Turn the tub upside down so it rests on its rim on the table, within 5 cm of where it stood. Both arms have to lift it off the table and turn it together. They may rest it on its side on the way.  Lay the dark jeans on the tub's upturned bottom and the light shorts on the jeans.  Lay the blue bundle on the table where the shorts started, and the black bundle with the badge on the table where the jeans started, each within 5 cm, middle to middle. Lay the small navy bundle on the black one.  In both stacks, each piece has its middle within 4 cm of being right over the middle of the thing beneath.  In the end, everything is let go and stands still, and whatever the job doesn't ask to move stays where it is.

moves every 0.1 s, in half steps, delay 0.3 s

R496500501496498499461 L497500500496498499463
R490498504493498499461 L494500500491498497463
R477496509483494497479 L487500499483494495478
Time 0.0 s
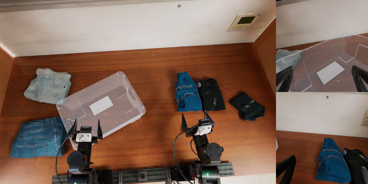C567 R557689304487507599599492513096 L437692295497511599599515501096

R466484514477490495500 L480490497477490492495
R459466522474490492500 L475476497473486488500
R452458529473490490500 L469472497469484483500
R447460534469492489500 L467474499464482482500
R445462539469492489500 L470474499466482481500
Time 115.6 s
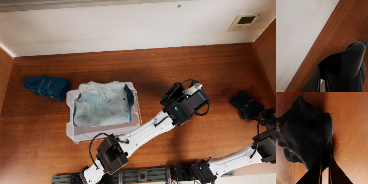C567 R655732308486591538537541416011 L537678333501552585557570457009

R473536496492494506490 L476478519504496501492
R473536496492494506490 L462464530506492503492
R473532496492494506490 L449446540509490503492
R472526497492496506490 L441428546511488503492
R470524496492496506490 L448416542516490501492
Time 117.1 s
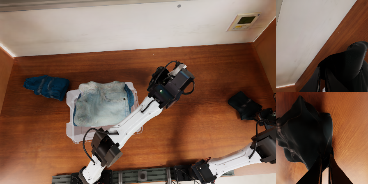C567 R650732307484592535537538415011 L516668350484548586557576469009

R434474505 L421378509520484500492
R429474509503504497490 L411374508520482500492
R425474511504506496490 L408372505523482500492
R434474508504506499490 L419386499521484498492
R428472511504508499490 L416386494520484500492
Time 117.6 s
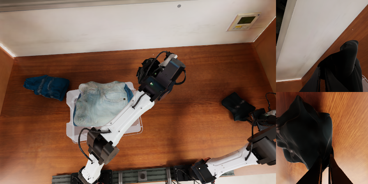C567 R640731306483593532534536414011 L504658355475543587557579477009

R425472511506508497490 L412384492520482500492
R436472511504506499490 L428396488518486501492
R434474511504508499490 L421394484520484500492
R428476511506510497490 L415392478518482501492
R411476508506510497490 L405390477518480501492
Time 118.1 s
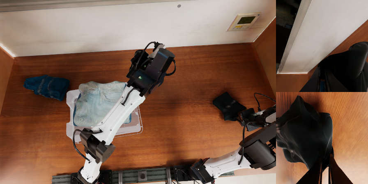C567 R627731306484593532532536412011 L493650358467540586557581485009

R407474509506510497490 L398386473518478501492
R408476508504512499490 L396386468520478500492
R410478507504512499490 L398388464520476500492
R410480507506514500490 L396394457518476501492
R410482507506514500490 L396398454518474501492
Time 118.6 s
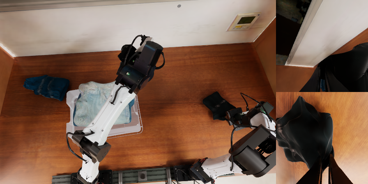C567 R610730307487594532528535411011 L477641358456536582555583493009

R410482507506514500490 L398402450518474501492
R411484505506514500490 L399406446518474501492
R410486504506516500490 L400410442518474498492
R412486504504516501490 L400412439518472498492
R412488501503518500490 L402418435518472498492
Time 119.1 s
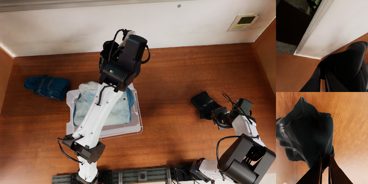C567 R593729308489594533525535410011 L462634355445533577553585502009

R414488502504518501490 L403424433520470497492
R417488502506518500490 L403428427520470497492
R418490501506520500490 L405434426520468497492
R417492502506520500490 L407440423518468498492
R418494501504520501490 L410448423518470498492
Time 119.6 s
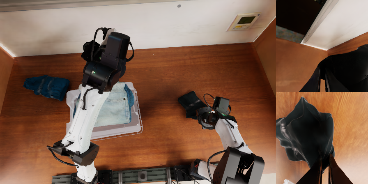C567 R572729308490594533522534409011 L444627346432531567550586511009

R421496501504522501490 L413454420518468498492
R421496501504522501490 L414464416516468501492
R422498499506522500490 L417472419516468501492
R429504501504520501490 L419480420513468501492
R435506503504520501490 L421484417513466501492
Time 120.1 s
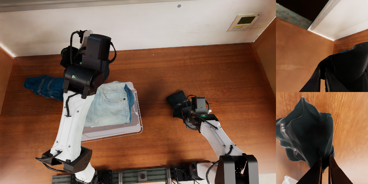C567 R554729309493594534517534408011 L427623335421529554547585522009

R439504508504518501490 L424486417513466501492
R455502509507514501490 L428492419513466501492
R469504506504510501490 L430496417514466503492
R479506502503508500490 L431500419516466501492
R486504500 L434504419514466503492
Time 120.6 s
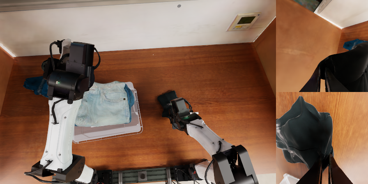C567 R541731309497594535510535407010 L413625323413530538543585530009

R490504499 L437508419514466503492
R491502497 L441510420513466504492
R493500499500500500538 L444514420513466504492
R493498499500498500538 L445516421513466504492
R493496499501498501525 L447518423514466506492
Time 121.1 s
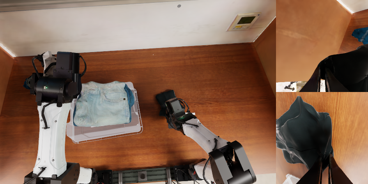C567 R539732310498593536507536407010 L401631312408532522538585538009

R494484500 L450522423514466506492
R494474497 L451524424511466506492
R494466494 L454526427511466506492
R493438493506500503500 L457526430511466506492
R491412492509500503500 L461528431511468506492
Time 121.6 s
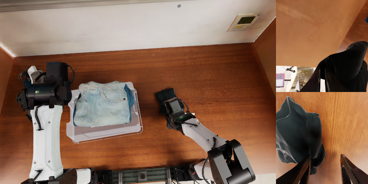C567 R539732309499594534507534406047 L389642298406534499530583546009

R489414506514500506500 L474514447511476506492
R487412513516500507500 L474516447511476506492
R493418504510500504500 L470524442511472506492
R493426504510500504500 L464536434509466503492
R490432513514500506500 L465540435510464504492
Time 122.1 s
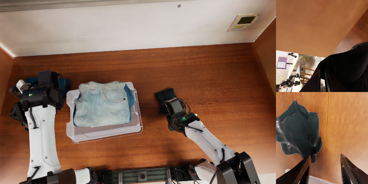C567 R539723305499595532508532406047 L381650288408535482521582553009

R492448511513500504500 L467544437510464504492
R494458509510500504500 L467552440507464504492
R494466509510502504500 L467556442504464501492
R494468509510502504500 L467556442504464501492
R494470509510502504500 L468556441504464504492
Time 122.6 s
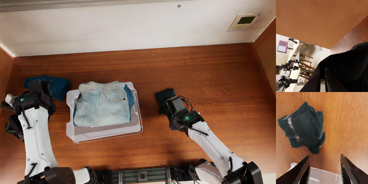C567 R539715304499595532508532406047 L374660275416537461508580559009

R494470509510500504500 L470554442504464504492
R494470509509500503500 L474554449504464504492
R494470509509500503500 L476554456506466506492
R496476507509500503500 L483556472506472506492
R500488503 L489554486503476506492
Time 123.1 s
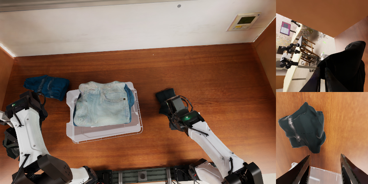C567 R539714304499595532507532406047 L367672263429539441494580560009

L494552509503482506492
L499552527503488506492
L505544547504496504492
L506538565506502506492
L511534581509508503492
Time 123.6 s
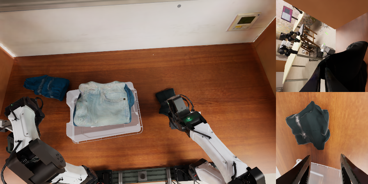C567 R538711305497593536507536407047 L365685260440540430486580558009

L511538583508510497492
L514544580507512490492
L515548579507516484492
L516554578503520477492
L516554578498524473492
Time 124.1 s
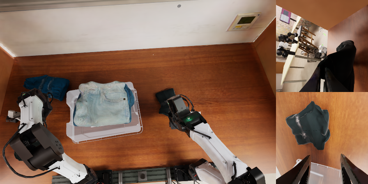C567 R538711305498593536507536407047 L366692274436540435489579560009

L515556576494526469492
L513560572493528465492
L513564566491526463492
L513566561491526460492
L513570555491522460492
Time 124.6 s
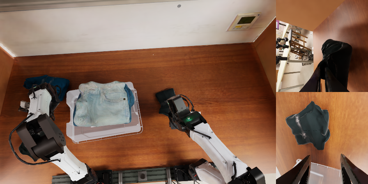C567 R538711305498593536507536407047 L369703287435550443505578563009

L513568549490520462492
L512550537493516470492
L510544532494512475492
L509536531497510477492
L506538531497510480492
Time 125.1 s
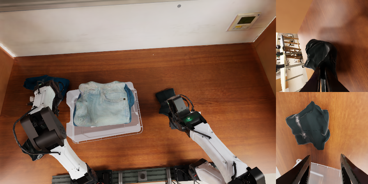C567 R538711305498593536507536407047 L370716296441561448528577558009

L504528524498508484492
L503524523500508486492
L502520521500506489492
L502520521500506489492
L500522520498506490492
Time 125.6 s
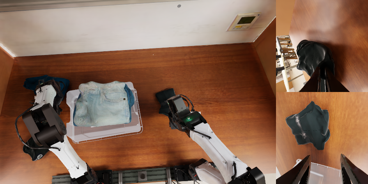C567 R538711305498593536507536407047 L371723299447567448539574555009

L500516517500506492492
L500516517501506493492
L499516518500504492492
L499514516500504492492
L499510516500504494492
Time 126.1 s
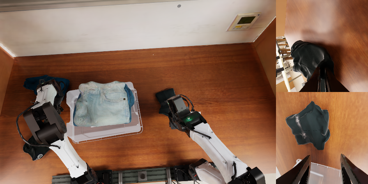C567 R538711305498593536507536407047 L372727301450570449544572554009

L500506511501504496492
L500506511
L502506510
L500504508
L500504508
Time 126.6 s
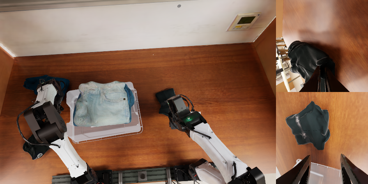C567 R538711305498593536507536407047 L372728302451570449546571554009

L500504508
L500502506
hold
hold
hold
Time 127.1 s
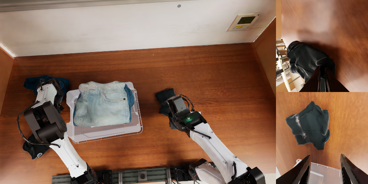C567 R538711305498593536507536407047 L372729302451571449547570553009

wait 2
R504498501500500500511 L500498500500500500540
R511496503500502500511 L499498499500500500540
R526488505503504500507 L499498499499500501526
R538482510504506501500 L500496497
R558470515507510501500 L503490500
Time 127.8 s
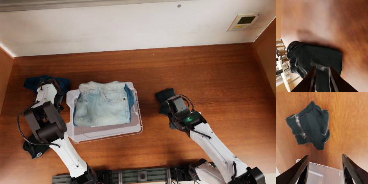C567 R538711305498593536507536407055 L372729303451571450548570553034

R568466516507512501500 L504484504
R572460518508510500500 L511468511500500500507
R571454522510510501500 L520454517500500500507
R570450523511508503500 L527442532506502497521
R568450522511508503500 L532434545511502497519
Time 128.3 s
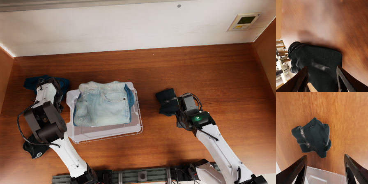C567 R549709306502593537501537407059 L371727304451572450548570553049

R545460517511504503500 L524448538513500498509
R544462515511502503500 L522448541518502496500
R550462515511504503500 L523444542521504490500
R548462516510506501500 L522444541521506490500
R548458516511504503500 L526440548524510487500
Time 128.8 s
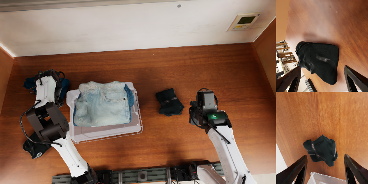C567 R563702309506591541494541409059 L375716311451574455551567555071

R554458516513506501500 L530434555528516483500
R548462514510504501500 L527436549527516484500
R551460514511504500500 L536434549527518484500
R558458515513506501500 L543428553530520481500
R548466514510506501500 L539432543525518486500
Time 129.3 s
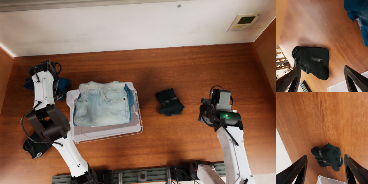C567 R574697310509590544488545411059 L377709321454583468557555561071

R554466514510504501500 L549436545525520486500
R562464514510506501500 L557438545527520484500
R577458513513508501500 L570436552528522483500
R577456513513508501500 L577434553528524483500
R578458512513508501500 L583440553528524483500
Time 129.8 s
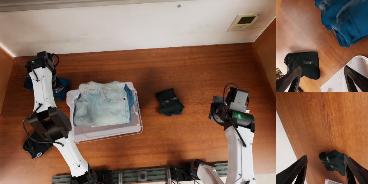C567 R585692312512587548483549415059 L382702331460590485567541562071

R577458513514506500500 L587448549525522483500
R574460513514506500500 L591454544522520483500
R569460512514506500500 L590456546524520484500
R561462512514504500500 L590464543522518483500
R555466512514504500500 L591470542521516484500
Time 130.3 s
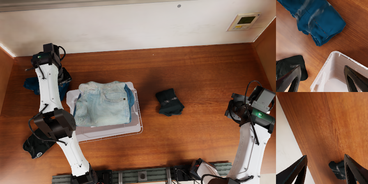C567 R603684313519584551475555420059 L397696343469595504579524556071

R543472511511502500500 L592470540521516484500
R534476511508500500500 L594472539520514486500
R526478511508498500500 L595476534518512484500
R521480510508498500500 L594478533518510484500
R514486508507498501500 L594482533517508483500
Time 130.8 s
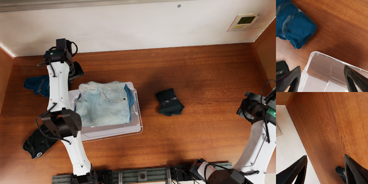C567 R612681313521582554471558424059 L411696352477596515587513548071

R511488508506498500500 L594486527514508483500
R510488507 L594490527513508484500
R510486507 L595494529513508484500
R510486507 L596500527513508484500
R509490506 L598508526510508484500
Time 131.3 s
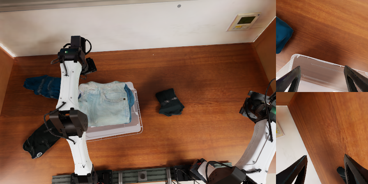C567 R614680313521581555472559424059 L428695359486596525591503541071

R504496504 L596516519507506484500
R503498503 L596522516504506484500
L596524513503506486500
L595528509501508484500
L598524509503508486500
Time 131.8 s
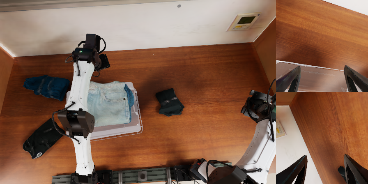C567 R615678314520580556472560425059 L448693367495592538594492533071

L598520506503508486500
L598524503501508484500
L598524503501508484500
L598520500501506484500
L598518498501508484500
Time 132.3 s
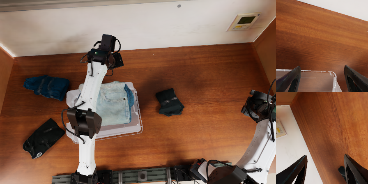C567 R615678314520580557472560425059 L466695370504590544595484525071

L600514498504508484500
L599510496504508484500
L597514489501508484500
L596522485498510484500
L595526478496510484500
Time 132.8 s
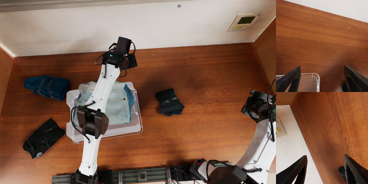C567 R615678314520580557472560425059 L483697372513587548595476518071

L593528471493510485500
L589538461487512485500
L586548452483512486500
L576558443476512488500
L569564436472512489500
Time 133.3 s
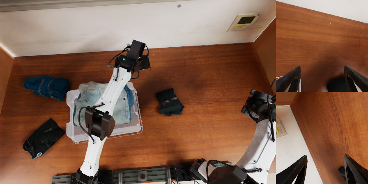C567 R615678314520580557472560425059 L501697371523583550594468510071

L559568429466512492500
L552572419462512493500
L542572412459510496500
L533568412459508496500
L522554429467506496500
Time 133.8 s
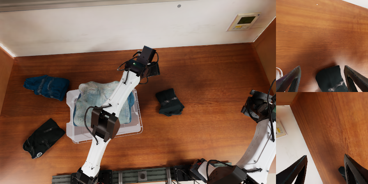C567 R615678314520580557472560425059 L514704362532586539593463506071

L516548435469504497500
L512542439470504499500
L514536440472504497500
L514538446475504497500
L509538448476502499500
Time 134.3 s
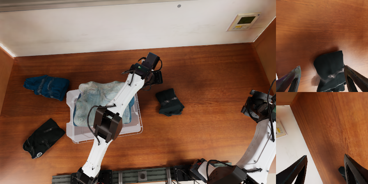C567 R615678314520580557472560425059 L518712351534591522593463508071

L507536450477502500500
L507530453477502500500
L508524455480502500500
L508524460482502499500
L508526460482500499500
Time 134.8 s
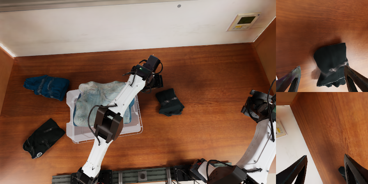C567 R615678314520580557472560425059 L519715345535593513593464509071

L505526460480500500500
L505524463483500500500
L505520469486500500500
L505520472487500502500
L504518473489500500500
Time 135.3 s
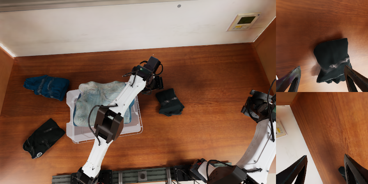C567 R615678314520580557472560425059 L519716342536593509593464510071

L504518473489500500500
L504518473489500500500
L507508482493500499500
L506502489
L500500494
hold
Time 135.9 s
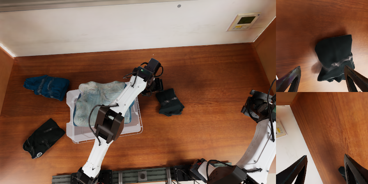C567 R615678314520580557472560425059 L520719339535594504593465512071

L499496501
L499492504
L499492504
L500492503
L499492504
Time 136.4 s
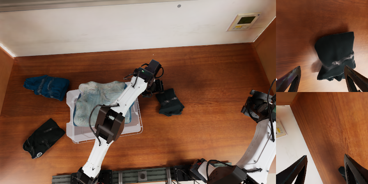C567 R615678314520580557472560425059 L520720338535594503593465512071

L500492503
L500492503
L500492503
L500492503
L500492503
L500492503
L500492503
L500492503
L500494503
L500494503
L501502504
L503512506
L509536508
L509560506
L504564499494502503500
L503576491490502507500
L506584491490502507500
L506594491490502507500
L506594489489502509500
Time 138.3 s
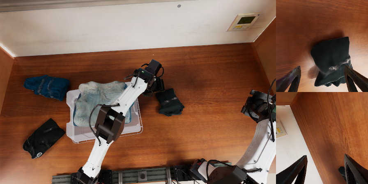C567 R615678314520580557472560425059 L522721341538592507592461511071

L501584482487502510500
L503580483489502509500
L504574484490502507500
L503578483489502509500
L503584480487502510500
